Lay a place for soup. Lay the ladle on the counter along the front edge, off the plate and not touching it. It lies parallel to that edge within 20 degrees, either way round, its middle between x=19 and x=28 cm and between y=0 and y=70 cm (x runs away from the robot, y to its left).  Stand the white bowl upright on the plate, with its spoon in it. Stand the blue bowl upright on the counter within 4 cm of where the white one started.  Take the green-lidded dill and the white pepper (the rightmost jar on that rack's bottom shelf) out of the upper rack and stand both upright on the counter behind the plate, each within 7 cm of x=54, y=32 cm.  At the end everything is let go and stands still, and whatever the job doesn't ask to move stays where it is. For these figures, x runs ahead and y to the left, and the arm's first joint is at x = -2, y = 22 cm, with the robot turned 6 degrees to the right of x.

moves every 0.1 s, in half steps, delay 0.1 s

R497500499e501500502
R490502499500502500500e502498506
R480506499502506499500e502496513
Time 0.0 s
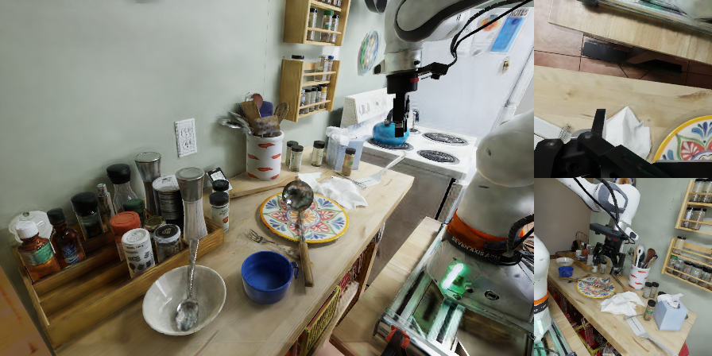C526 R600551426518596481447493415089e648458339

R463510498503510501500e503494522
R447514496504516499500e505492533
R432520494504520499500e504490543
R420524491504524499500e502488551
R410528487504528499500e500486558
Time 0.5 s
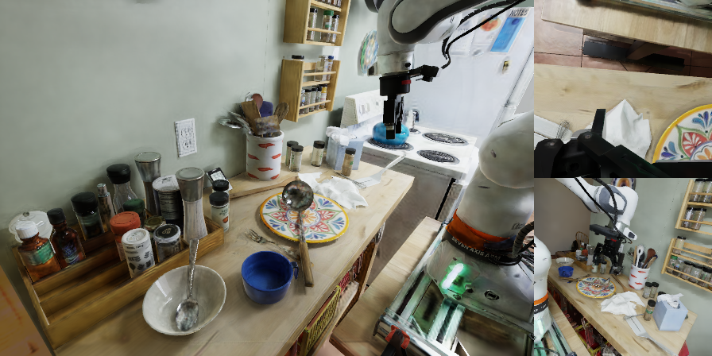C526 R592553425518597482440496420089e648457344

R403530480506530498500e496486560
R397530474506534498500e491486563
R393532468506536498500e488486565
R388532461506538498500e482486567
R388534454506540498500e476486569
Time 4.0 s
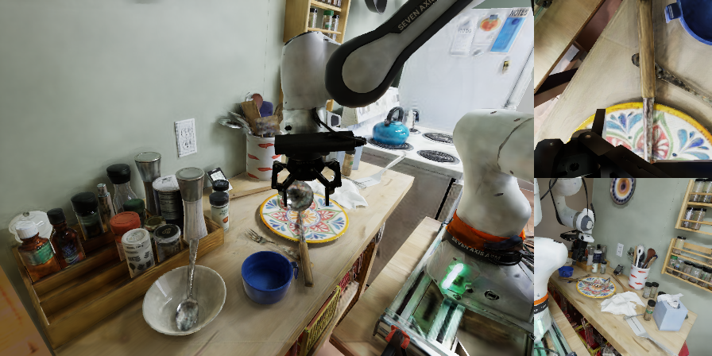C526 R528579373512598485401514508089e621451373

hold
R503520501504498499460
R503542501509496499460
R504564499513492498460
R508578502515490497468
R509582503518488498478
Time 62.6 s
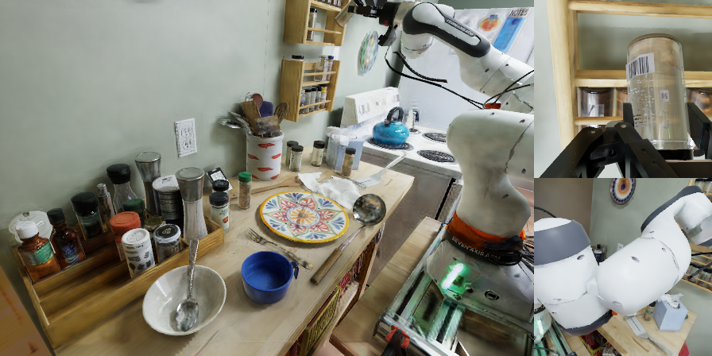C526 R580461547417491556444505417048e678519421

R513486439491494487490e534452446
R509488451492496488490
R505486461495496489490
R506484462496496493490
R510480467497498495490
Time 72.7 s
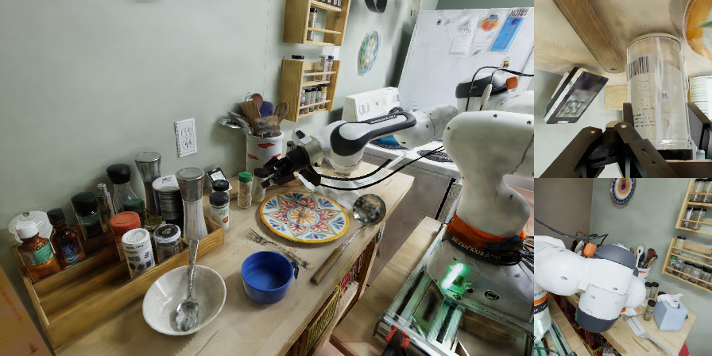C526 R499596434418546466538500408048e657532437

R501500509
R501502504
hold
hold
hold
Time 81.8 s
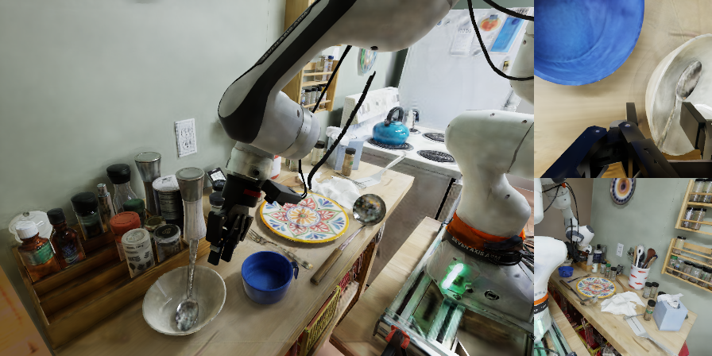C526 R482596345474585453459447426043e582462350

R476538496
R478536500
R479536502
R479534502
R479536502
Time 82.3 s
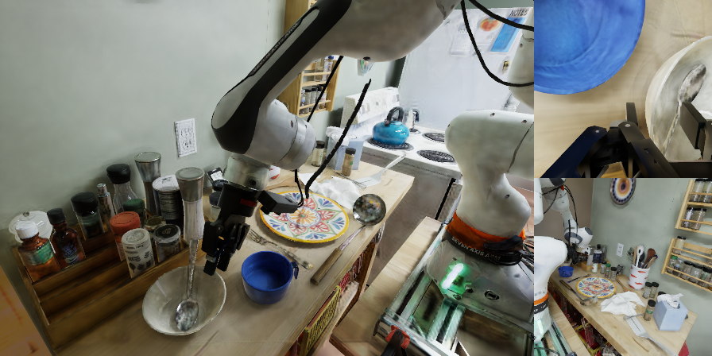C526 R481599342474585453460447426043e579464347

R481536500
R481534500
R483530504
R484526505
R486522507
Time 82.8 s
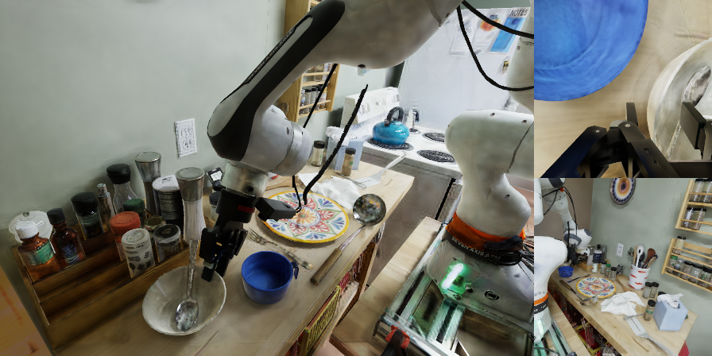C526 R480602341474585454460447425043e577466346

R486520507
R486518507
R488518508
R490518507
R493514504
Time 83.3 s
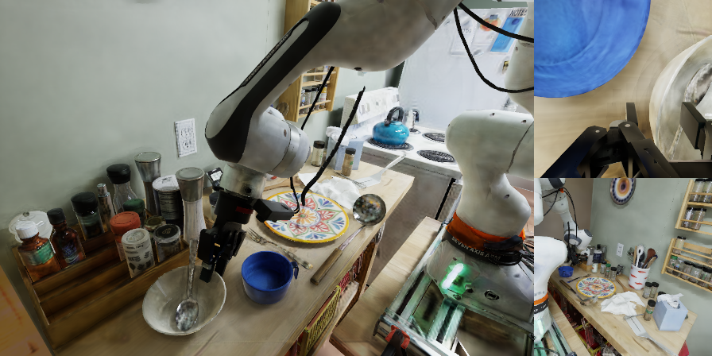C526 R479603342474585454459447426043e576467346

R494508502
hold
hold
R502496499
R503496501
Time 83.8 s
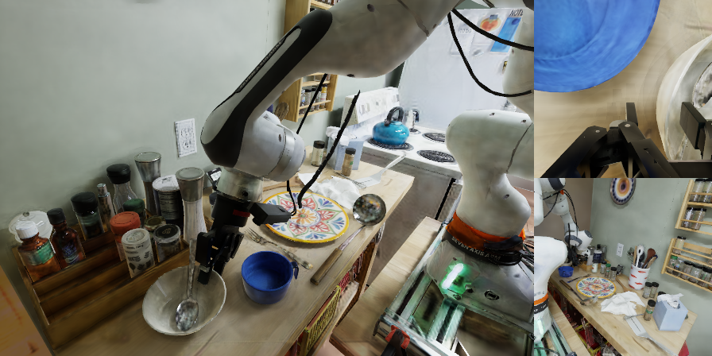C526 R478605342474585454459448425043e574468345

R504496499
R504496499
R504496499
R504496499
R504496499
R504496499
R504496499497500499460
R504496499497500499460
R504496499497500499461
R503496501500500500472
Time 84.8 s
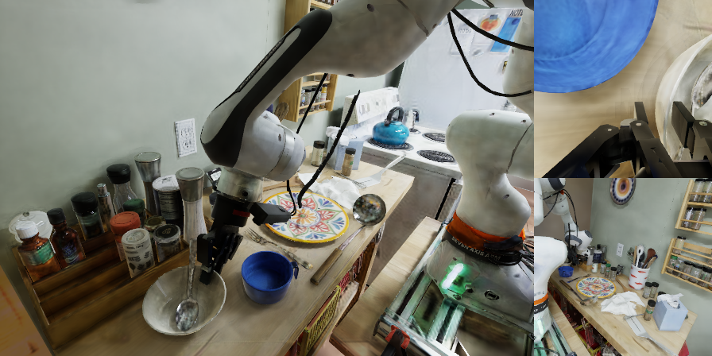C526 R478604342475585454459447426018e574468345

R503498501500500500482
R503500501500500500493
R501500502500500500494
R501500502500500500494
R502472503500500500494
R502442503
R518430524
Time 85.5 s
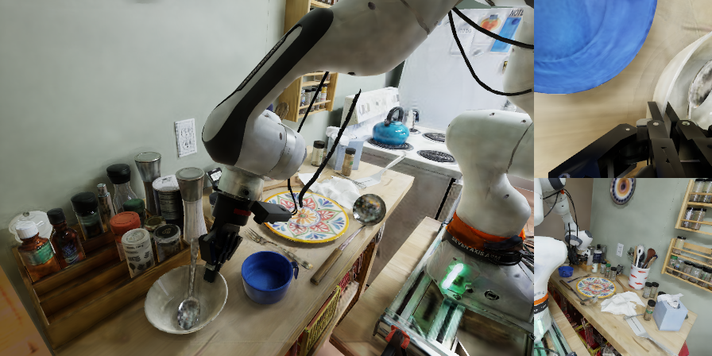C526 R478604343475585453459447426007e575467346

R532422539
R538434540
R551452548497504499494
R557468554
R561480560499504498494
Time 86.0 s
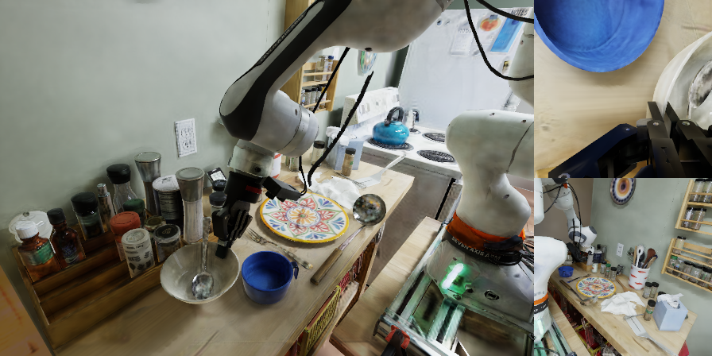C526 R484595351474585454459447426006e583461353

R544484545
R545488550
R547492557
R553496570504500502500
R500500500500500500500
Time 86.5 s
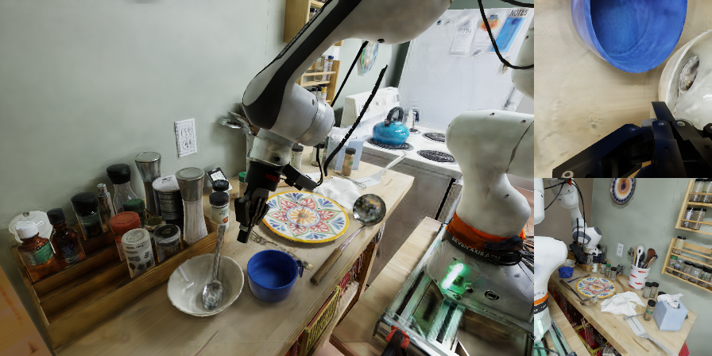C526 R494594361474584453457446428000e589458359

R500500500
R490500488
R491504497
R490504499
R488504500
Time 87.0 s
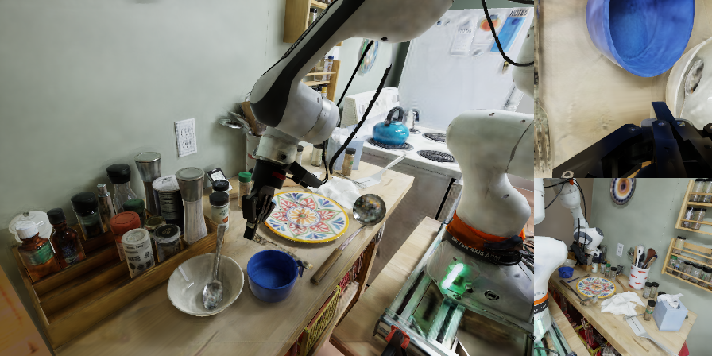C526 R496593363474584452457445428000e591457361

R479478483514500493540
R469450463526500488540
R456424448537502483537
R447404434540504484527
R447396434539506486518
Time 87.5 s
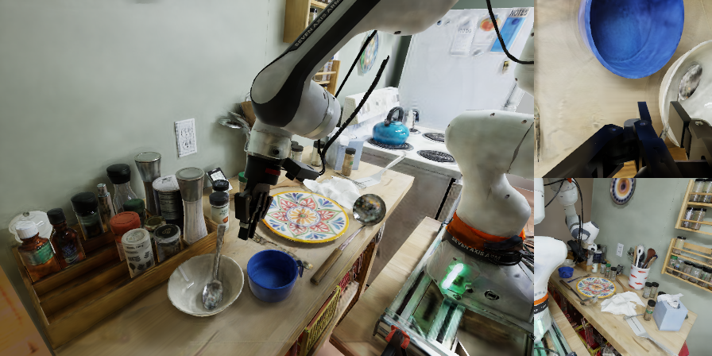C526 R493587356483592464455460420033e595455362

R450398442539506486508
R462428468528506491500
R474458486516506495500
R485484503508506497500
R489496509505506497500
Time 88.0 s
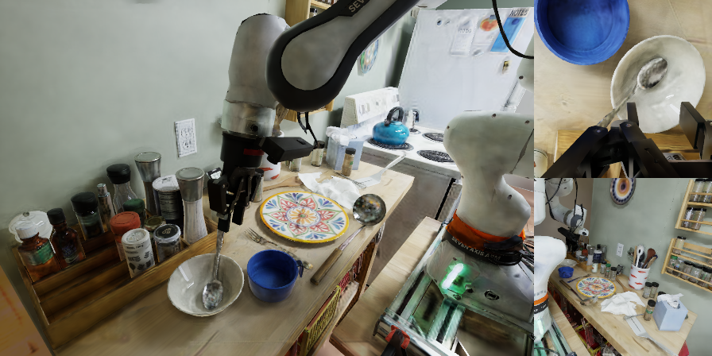C526 R488574348487597478453474416041e600453363

R491498508505504497500
R491496508506504498500
R491496504506502498500
R492498503
R493500500
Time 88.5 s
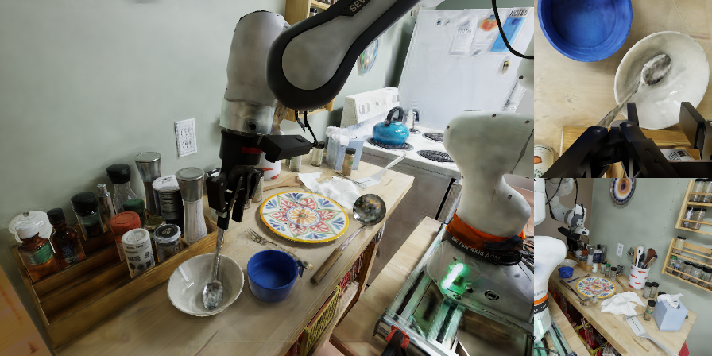C526 R488574349488597480451476416041e600454363

R494502499
R497504499
R499504498
hold
hold
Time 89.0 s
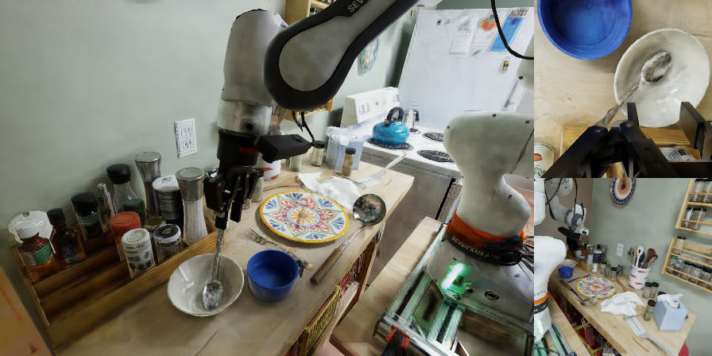C526 R487574349488597481451477416041e599454363

hold
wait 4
R505522504490504507500
R509546511480508513500
R514570517472510519500
R519586528471510521500
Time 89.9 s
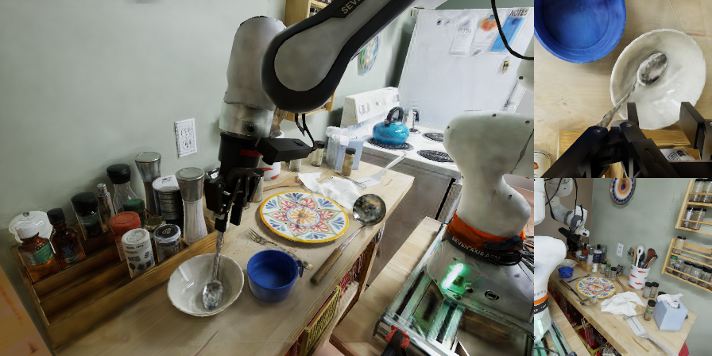C526 R487576348485596475449471419041e598454362

R519592536474510522500
R515592538477510523500
R507586529484508520500
R502580521489506517500
R499560510495502511500
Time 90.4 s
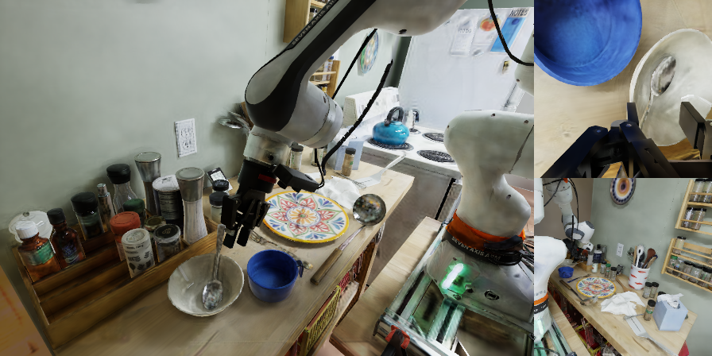C526 R490590352472586459448450431041e592457357

R496552501497500507500
R489542498
R485536495
R487530502
R489528502
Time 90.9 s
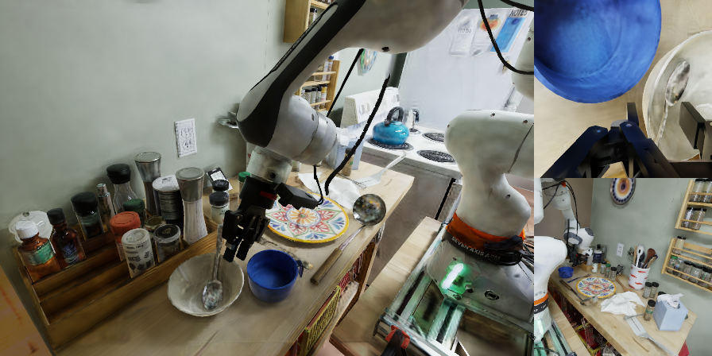C526 R489598350469585457449447433041e585460352

R491526504
R491526504
R491528504
R491528504
R493526504
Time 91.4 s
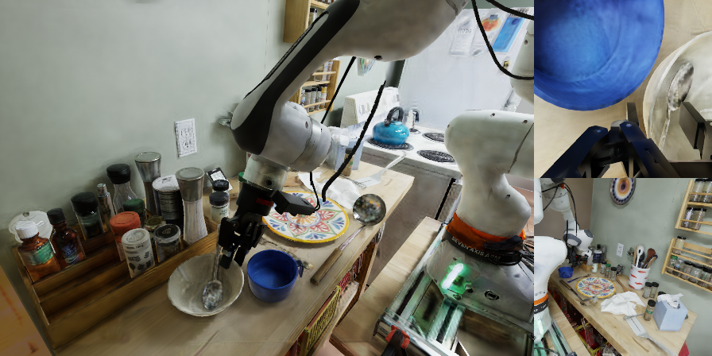C526 R487601348469585457449447433041e583462349

R496522508
R497516509
R498512511
R499510510
R499508510
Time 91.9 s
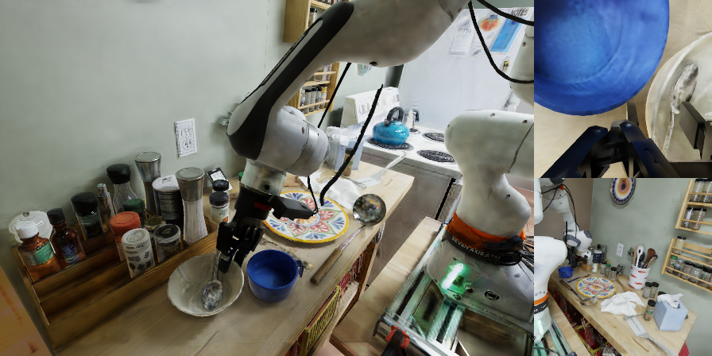C526 R487603348469585457449447432041e581463348

R501508509
R502506506
R502504503
hold
hold
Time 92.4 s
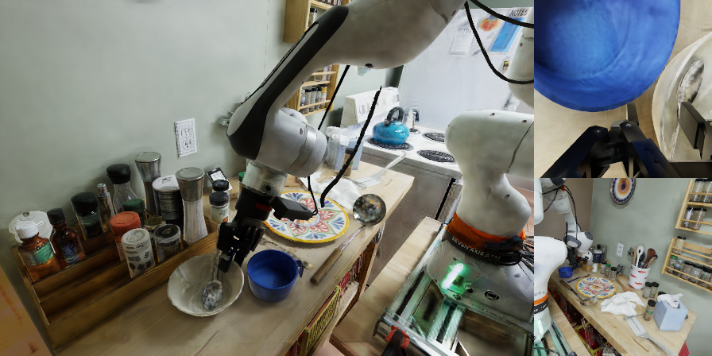C526 R487604349468584457449446432041e580464349

hold
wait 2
R501498502500502500460
R501498502500502500460
R501498502500502500463
R501500502500500500473
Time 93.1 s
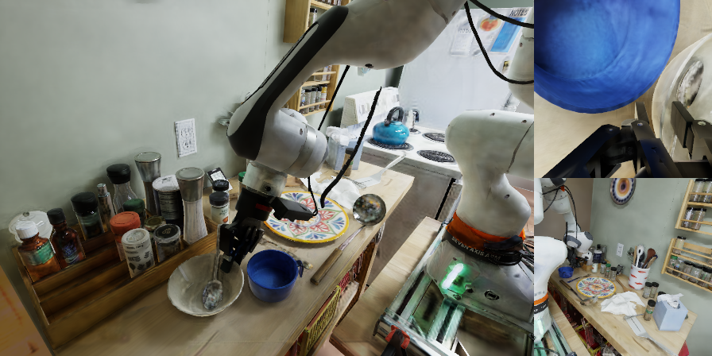C526 R487604349468584457449446433017e580464349

R501500502500500500484
R501500502500500500493
R501500502500500500494
R501500502500500500494
R501470502
